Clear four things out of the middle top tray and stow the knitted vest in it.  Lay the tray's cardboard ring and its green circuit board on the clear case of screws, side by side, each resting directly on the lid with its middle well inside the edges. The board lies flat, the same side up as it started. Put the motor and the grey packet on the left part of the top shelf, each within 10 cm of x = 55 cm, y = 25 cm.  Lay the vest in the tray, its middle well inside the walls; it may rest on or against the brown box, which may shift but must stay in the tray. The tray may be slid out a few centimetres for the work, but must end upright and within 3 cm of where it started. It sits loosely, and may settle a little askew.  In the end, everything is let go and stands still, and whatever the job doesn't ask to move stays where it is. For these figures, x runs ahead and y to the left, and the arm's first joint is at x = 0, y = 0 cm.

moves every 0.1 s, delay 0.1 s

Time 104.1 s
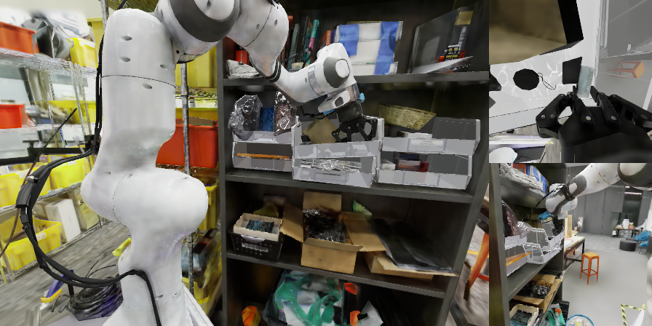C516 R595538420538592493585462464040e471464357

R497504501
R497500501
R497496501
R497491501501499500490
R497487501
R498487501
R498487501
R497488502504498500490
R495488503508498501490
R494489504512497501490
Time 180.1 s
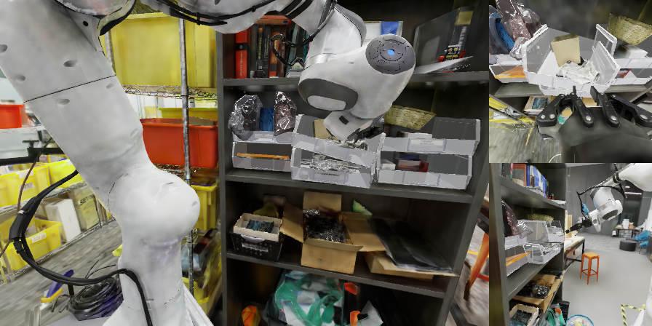C516 R575524407526550582595500469037e451459324

R539505496503502510483
R550506494503503513493
R542505497501503510500
R545506499501504511500
R546506501502504512500
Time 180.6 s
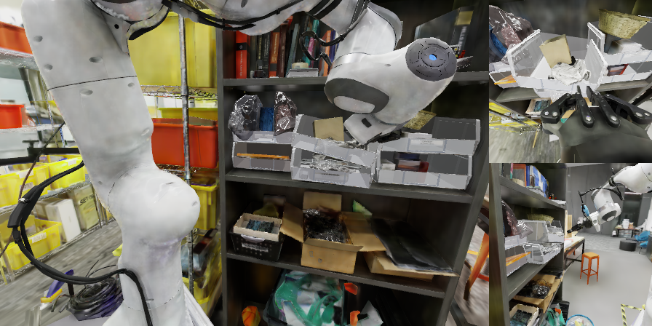C516 R587526404523549584594512468020e460459331

R537504501501503510500
R535505501501503509500
R532506503501502509500
R526505507501502507500
R521506511500501505500
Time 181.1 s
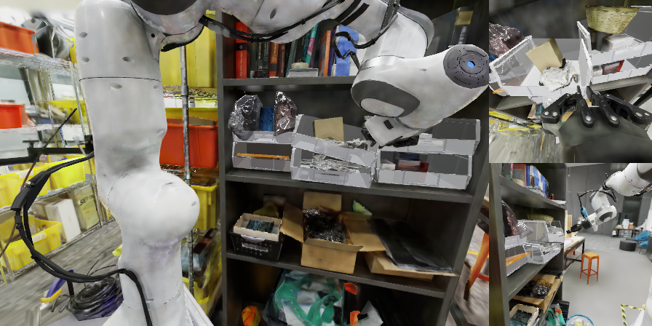C516 R597528405520548585591522466020e470460340

R516506514499501504500
R512506517499501503500
R510505518
R508504520
R508504519
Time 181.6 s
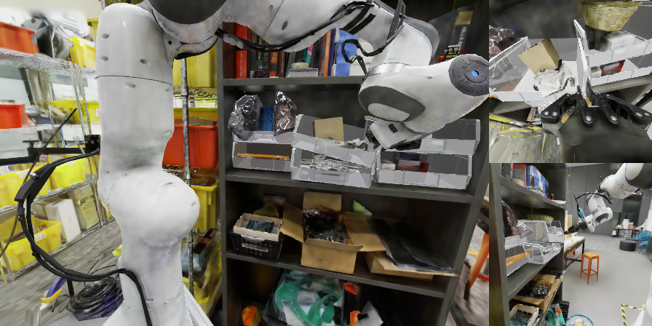C516 R601530410519548585591524466020e474462346

R508504517
R508504514
R508503513
R508503512
R508502512
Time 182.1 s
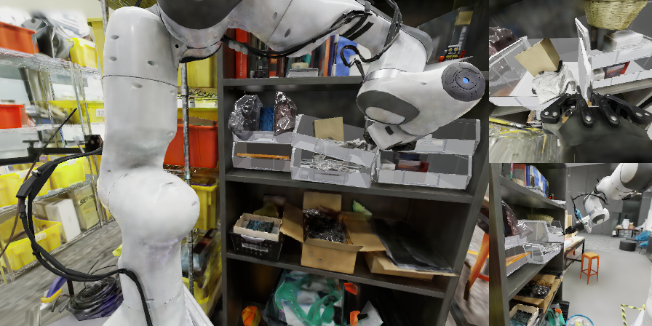C516 R602532414518548586591524467020e476463348

R508502511
R507502509499502501479
R506501506499502501479
R506501505499503501481
R505500504499502501491
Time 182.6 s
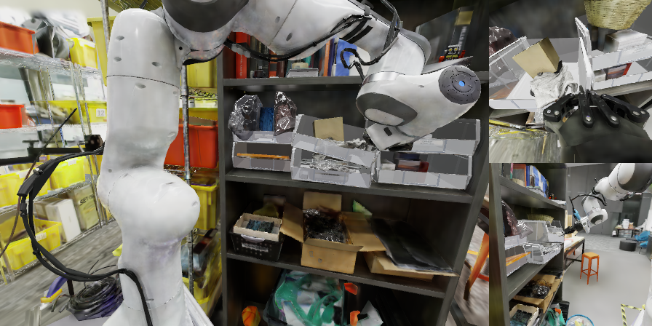C516 R603533416518548586591524467004e478464350

R504499504499502501495
R504499504
R503499504
R502499504
R502499503
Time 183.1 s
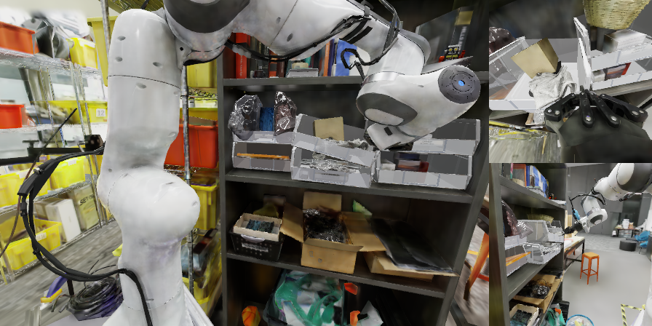C516 R603533416519549585591525466004e478464350

R502499502
hold
hold
hold
hold
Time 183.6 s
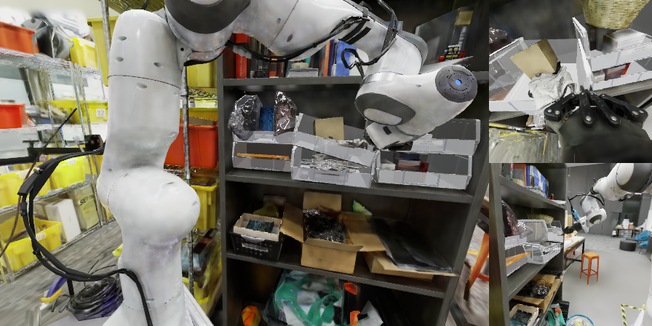C516 R604533417519549585590525465004e478464350

hold
R498495499500500496496
R497491499500500493496
R496487500500500490496
R494483499500500488496
R492480499501500487496
R490478499502499487496
R489478500502499488496
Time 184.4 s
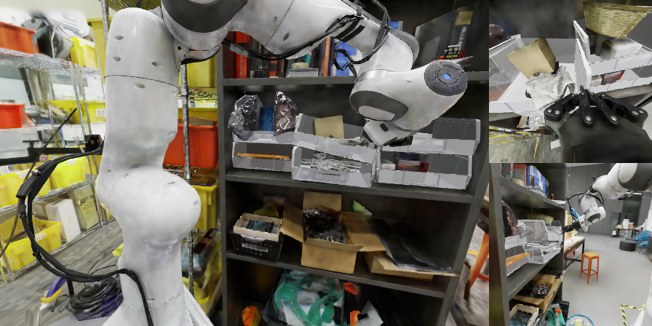C516 R605529419525549583592514464004e476463350

R488478501502499489496
R489479502502499490496
R490480503502499491496
R492484503502499493496
R495488503502499495496
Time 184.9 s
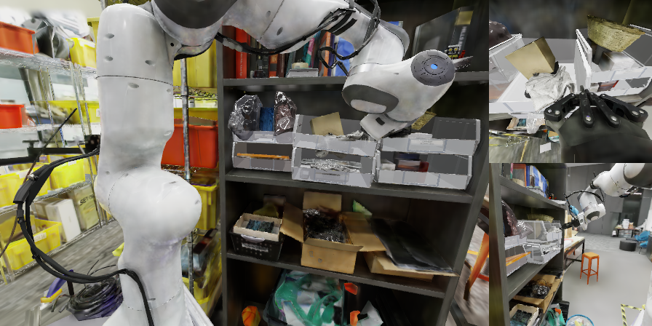C516 R605524421530548583593504464004e473462348

R497490503502499496496
R498491502502499497496
R498492501502499497496
R498493501503499497496
R497493500503500497496
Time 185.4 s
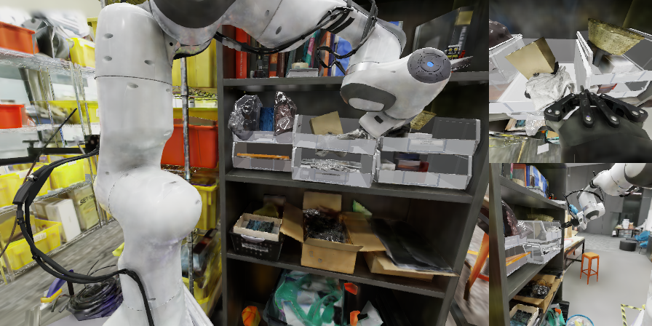C516 R605523421530547583593503464004e473462348

R497493500503500498496
R497494500502500498496
R497494499
R497495498
R497495498
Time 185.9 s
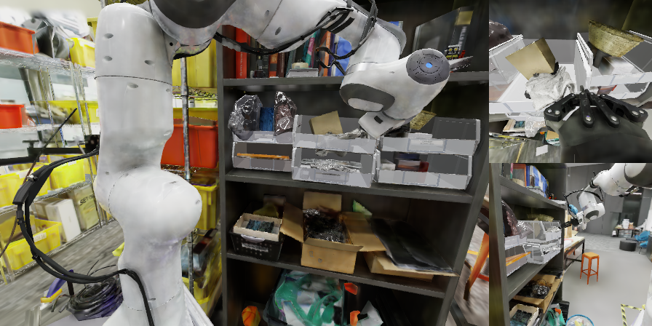C516 R605523422531546583594502465004e473462347

R497496498
R497497497
R497499497
R498501498
R499502499
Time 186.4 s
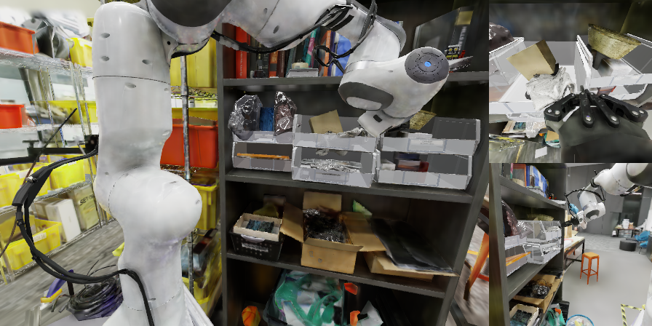C516 R605521422531545584593501464004e472462347

R500502499
R500502500
R500502500
R500502500
R500502500
R500502500
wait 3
R501503500501499499496
R502504500
R503505501502500498496
R505505501503500498496
R506505502503500498496
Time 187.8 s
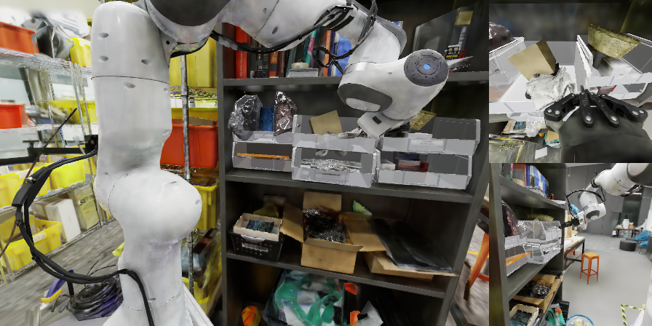C516 R604522421532544584593501464004e472461346

R507505502503500498496
R508505503503500498496
R508505503504500498496
R508503502503500498496
R507502502
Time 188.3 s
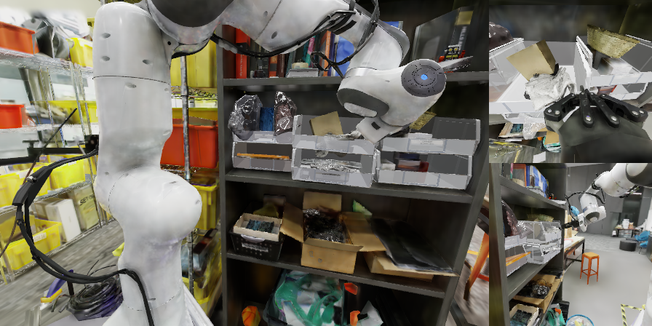C516 R605524422533541585593501463004e472462347

R507501501
R507501501
R507501501
R506501501
R506500500
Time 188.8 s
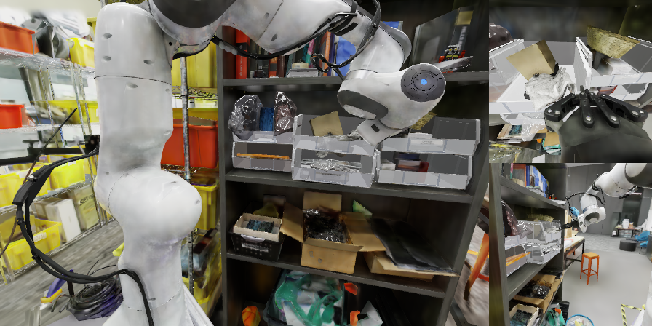C516 R605524422533539586593501464004e473462347

R506499500
R505499500
R505499500
R504499499
R503499499
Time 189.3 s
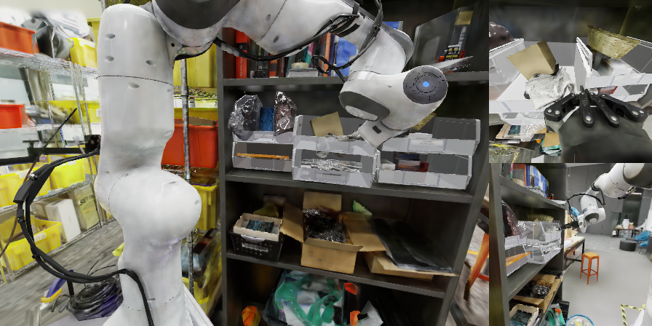C516 R606524422533539586593500464004e474462348

R503499499
R502499498
R502499498
R502499498
R501499498
R501499498
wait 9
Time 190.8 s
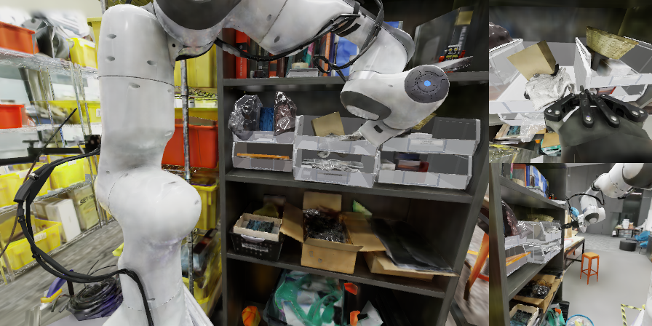C516 R607524422533539586593500464004e474462348

hold
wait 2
R497498501500500499496
R496495501500500497496
R495493501500500496496
R494491501500500494496
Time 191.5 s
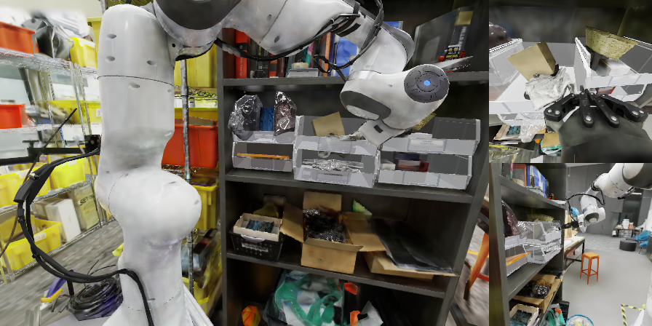C516 R607524422534539586593500463004e474462348

R493488501500500493496
R492487500500500492496
R492489500501500493496
R492492499501499495496
R494495500501499496495
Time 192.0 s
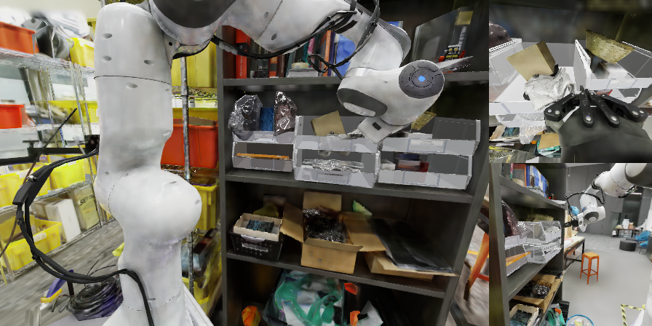C516 R607521422537538585592495462004e473462347

R494498502501498497495
R495499503501498497495
R496499504501498497496
R498499504501498497496
R500499504501498497496
R500499504501498498496
R500499504501498498496
R500501504
R501503504501498500496
R501505504502498501496
R502507504502497502496
R502507504502497502495
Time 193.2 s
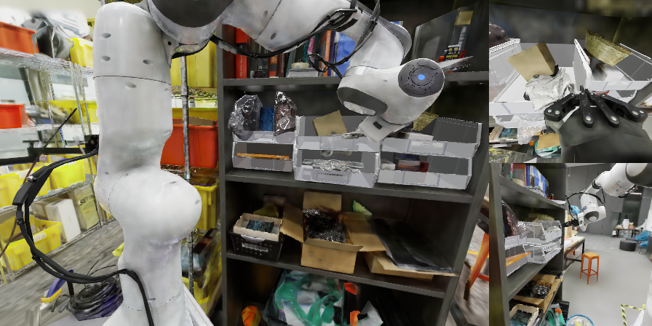C516 R608520421538538585592494462004e472462347

R502507504502498502495
R501507504501498502495
R500506505502498502494
R500506505502498502494
R500506505502498502494
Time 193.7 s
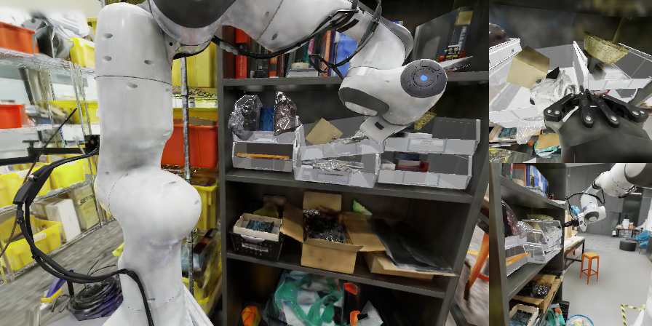C516 R608521421537538585592494462006e473462348

R500506505501498502494
R499506504
R499506504
R498506504
R498506504
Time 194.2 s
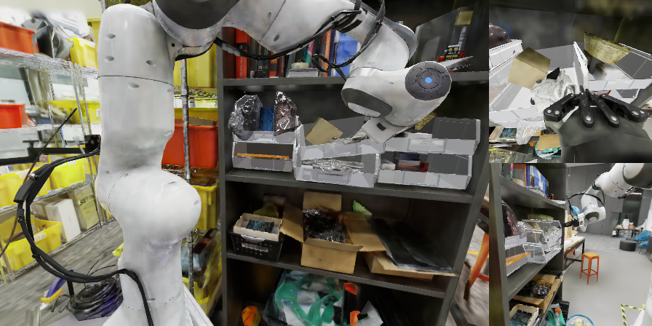C516 R609521421536537586593495463006e474462348

R498506504
R498506503
R499504503500500503494
R500503502501500504494
R500502501501500506494
R500501500501500507494
R500501500501500507494
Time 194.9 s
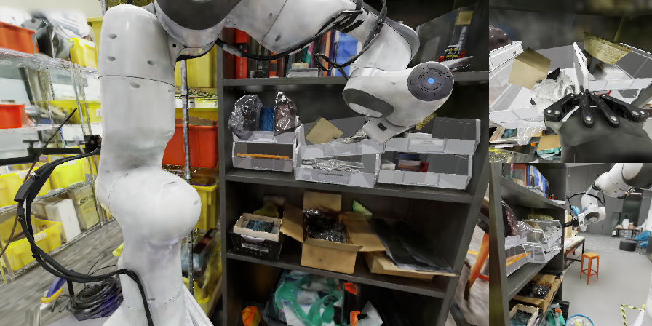C516 R609521421535536586593498463006e475463349

R499501501501500507494
R498501500501500507494
R498501500501499507494
R497502499501499507494
R497502499501499507494
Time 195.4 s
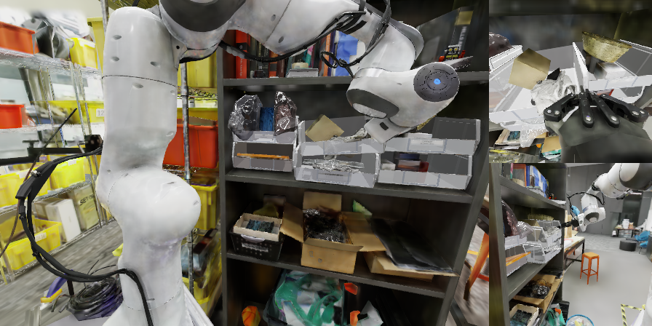C516 R610521422533536587593504463006e476463350

R496502499500500508494
R495502499500500508494
R495502499500499507493
R494502499499499505493
R494502499499499504493
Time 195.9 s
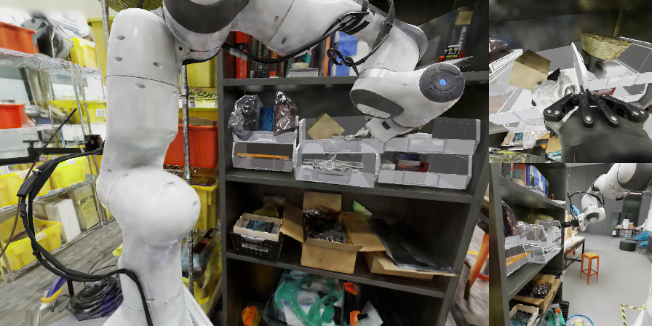C516 R611521422532536588592509463006e477464350

R493502499499499504493
R493502499499499504493
R493502499499499503493
R494502499
R494502498
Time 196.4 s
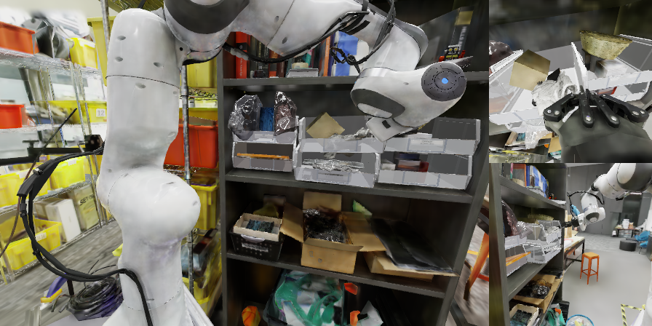C516 R610521422531537588592512463007e477464351

R494502498
R495502498
R495501498
R495501499
R495501499
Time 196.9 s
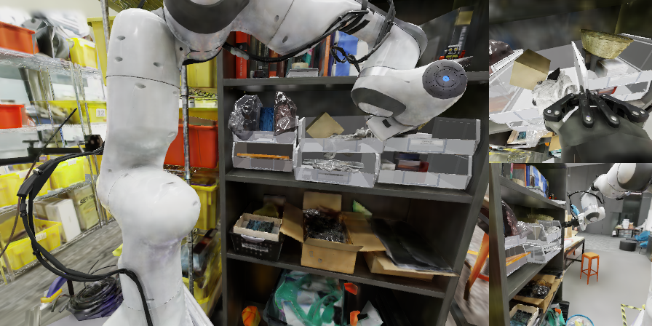C516 R610521422530538588592512463007e477464350

R496501499
R496501499
R497501499
R497501500
R498501500
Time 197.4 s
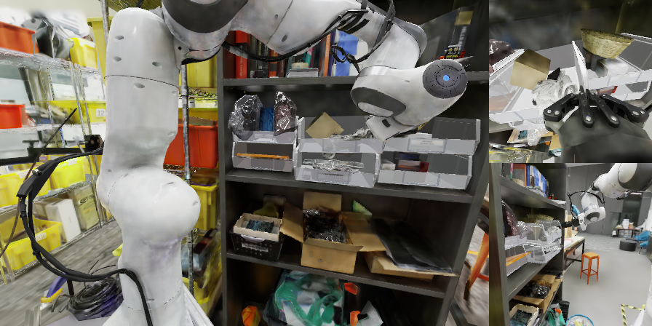C516 R609521421530538588592512463007e477463350

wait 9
R501501502500500501493
R501501502501500503493
R501501502501500504493
R501500502502500505493
R502500503502501507493
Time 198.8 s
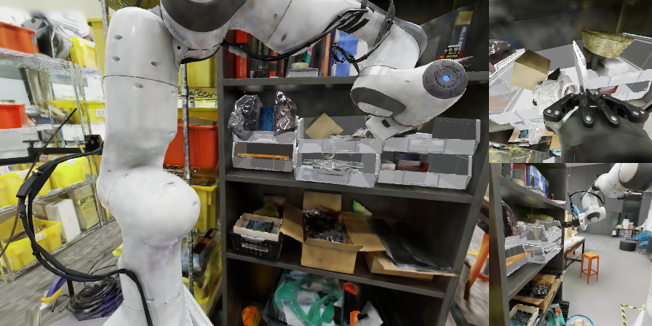C516 R609521421529538588592512464007e476463349

R502500503502501508493
R502500503502501508492
R503500503502500508492
R503500503502500507492
R504500504501500505491
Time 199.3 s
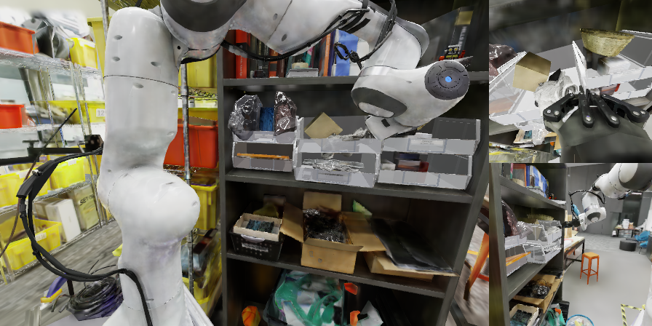C516 R608521421528537589591518464009e476463349

R505500504501500504491
R505500504500500504491
R505500504500500504491
R505500504500500503491
R505500504
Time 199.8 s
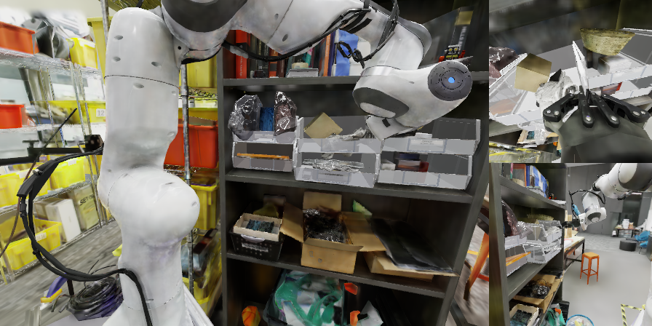C516 R608521421527537589591521464009e477464350

R505500504
R504500503
R504500503
R503500502
R503500501
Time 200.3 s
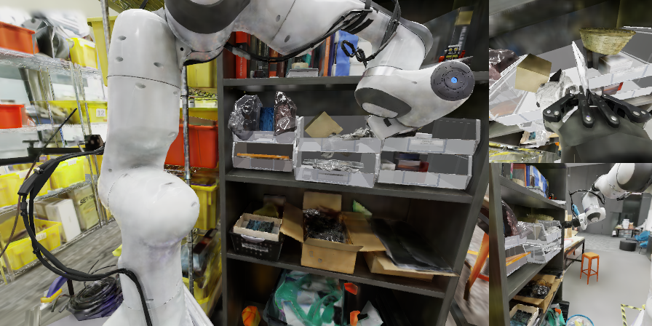C516 R609521422526537589591523464009e478464350

R502500500
R502500500
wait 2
R502500499
R502500499
R502500498
R502500498
R501500498
R502498498
R502497498
R502495498
R502494498499501498490
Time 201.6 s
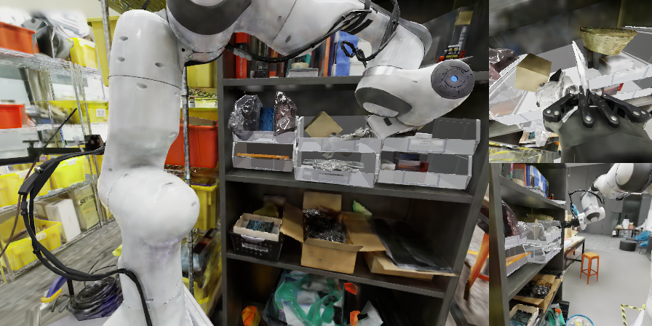C516 R609521422525538589591522465009e478464351

R502492498
R502491497
R502491497
R500491497
R500492498
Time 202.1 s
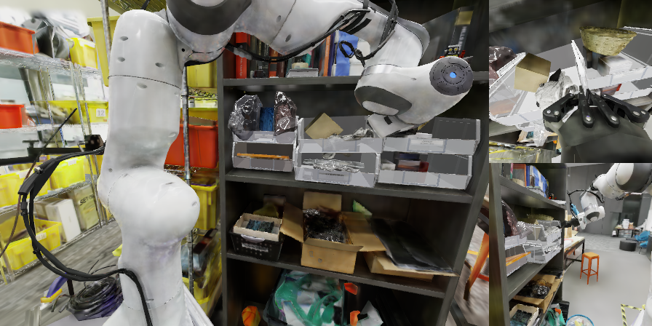C516 R610521422526539588591520464009e478464351

R499492498
R499492498
R499491498
R499491498
R499492498
R499492498
R499492498
R499492498
R499492498
R498492499
R497493500
R497494501
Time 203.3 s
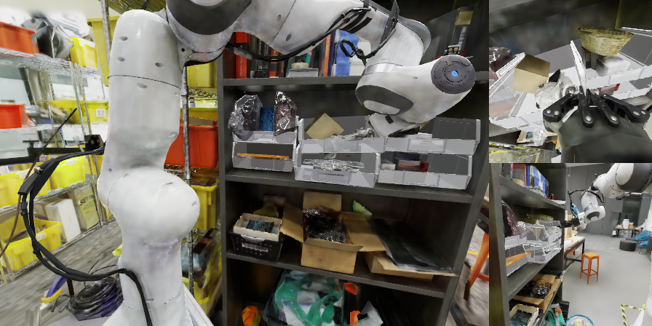C516 R610520421527539588591520463010e478464351

R497494502
R497495502
R497497502
R497498502
R497498502
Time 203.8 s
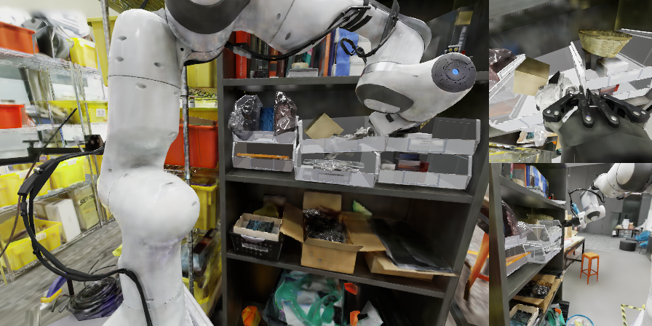C516 R610519421527539588591520463010e478464350

R497499502
R497499502
R497500502
R498500502
R498501501
R498501501
R498501501
R499501501
R499501501
R499501501
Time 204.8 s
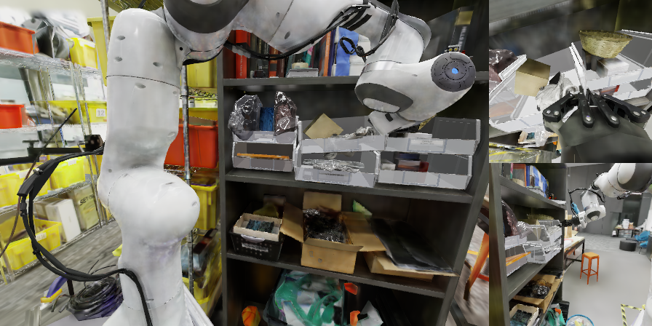C516 R610519422527538588591520463010e477464350

R499501501
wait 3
R499502502500500498490
R498504502499500497490
R498505503499500496490
R499506502498500495490
R499507502497500494490
R500508501497500493490
R501508501496501493490
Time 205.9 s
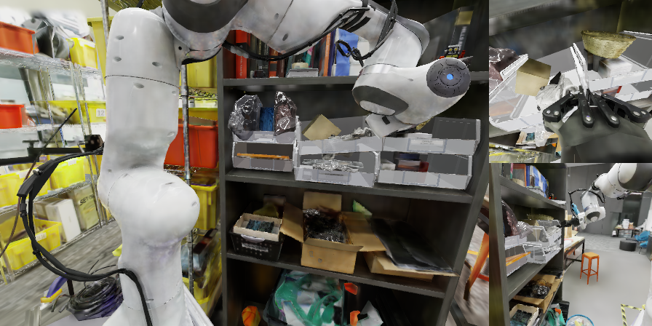C516 R608519423527536589592518465010e477463350

R502509500496502492490
R503509499495502494490
R504508499495502495490
R505508498495502496490
R505508498495502496490
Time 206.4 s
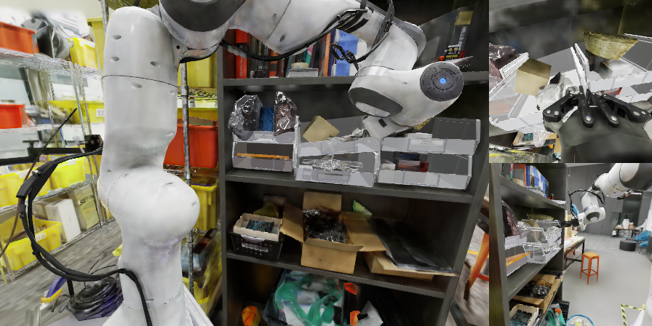C516 R607520423528535589592515465010e476463349

R505508498495502496490
R505509498495502496490
R505509498496501497490
R505509498496501498490
R505509498497501499491
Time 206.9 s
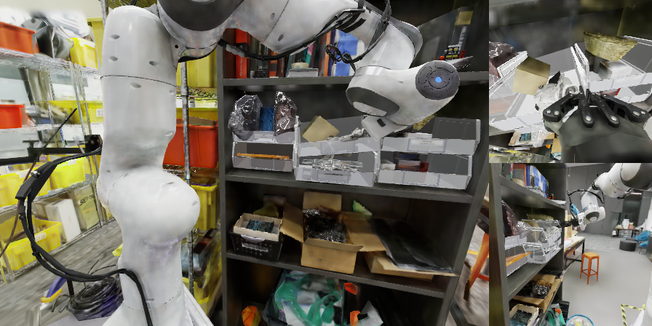C516 R607520424530536588593512464009e475463349

R505508498
R505508497
R505507498
R505506498
R505505498
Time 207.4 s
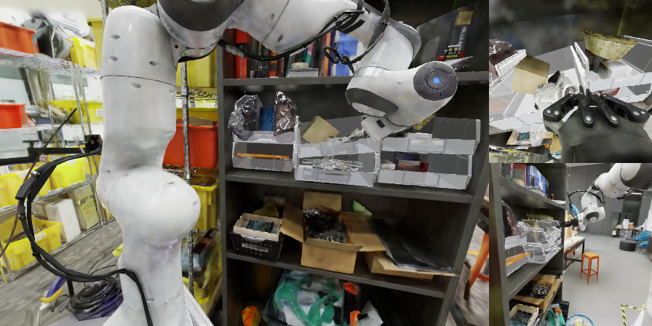C516 R607521423530537588593510464009e475463349

R505504498
R504503497
R504503497
R504503497
R504503497
R504503497
R504503497
R504503497
R504503497
R504503497
R504503497
R503502497499500499491
R502502498498500497491
R501501498498500495491
R501501499497501493491
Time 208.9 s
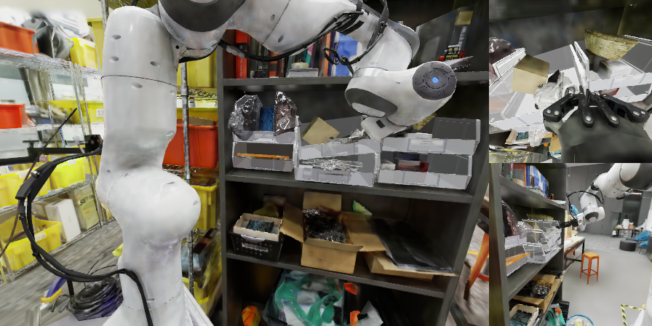C516 R608521424531537588593509464009e475463350

R500500499497501491491
R499500500497501490491
R498500499497501491514
R497500499498501493512
R497500499499501495512
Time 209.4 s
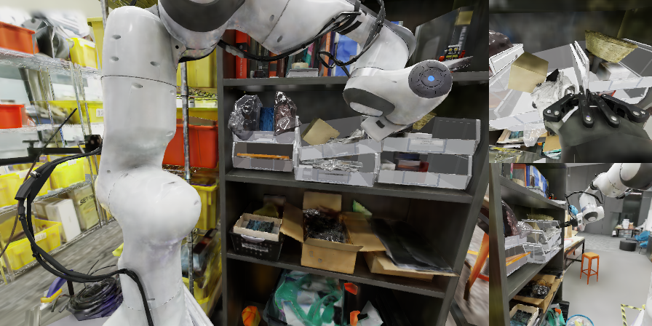C516 R609521424533539586593502463012e475463350

R493497501501499495500
R491493503501498495500
R491491504502498496500
R491490503502498497500
R492491503502498498500
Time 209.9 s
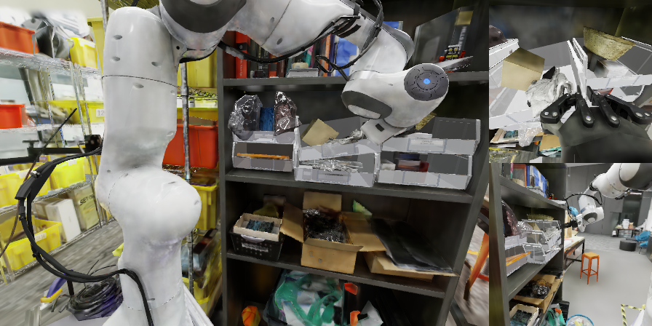C516 R609523424535539585593499462021e475463350

R493493501
R495496500
R497498500
hold
hold
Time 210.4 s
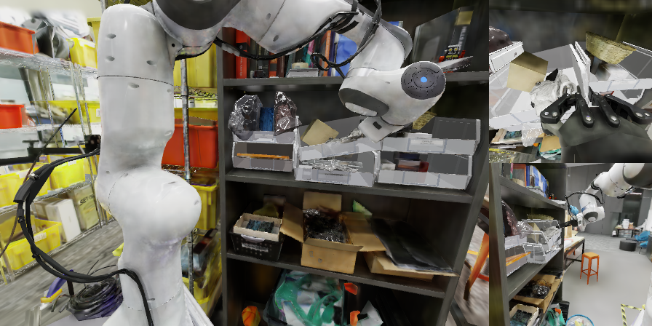C516 R607521424535537586593498463021e474462348

R501502500
R502501500
R502501500
R502501500
R502501500
R502501500
R502501500
R502501500
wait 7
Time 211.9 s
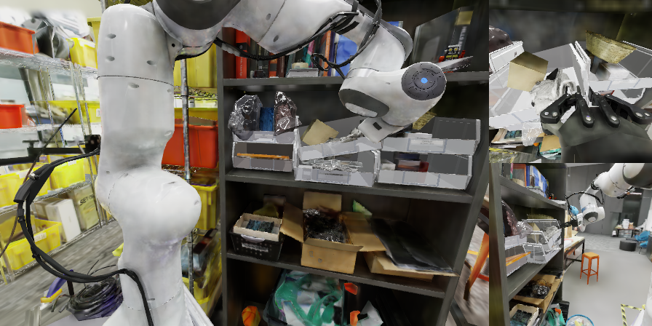C516 R607521424535537586593499463021e474462348

R499496493
R496492486
R493489479
R489487474
R482490472500500501540
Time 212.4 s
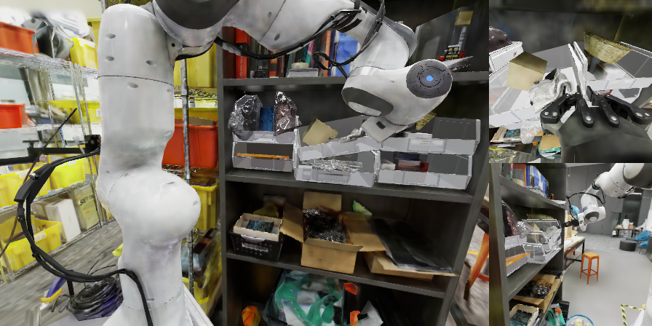C516 R608520420535538586593497464021e473462347

R476494470501500502540
R468506470502499503540
R459517473502497503537
R461519481502496503528
R458524483502495502520
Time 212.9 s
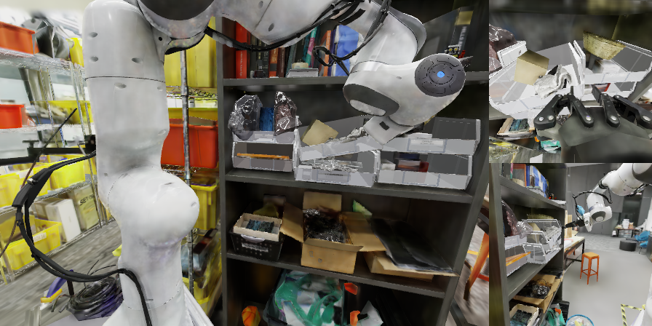C516 R602522412533537587593500464059e469460342

R457526484502495502511
R462522486501496502500
R461525488502496501500
R460528490503497499500
R465524492504497499500
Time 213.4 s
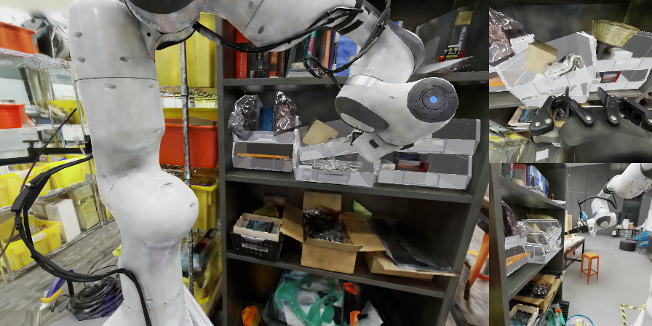C516 R592532408529538588595503468070e466460338

R466527496505499498500
R467529498506499497500
R472523499506500497500
R471527501506500497500
R472531502506500497500
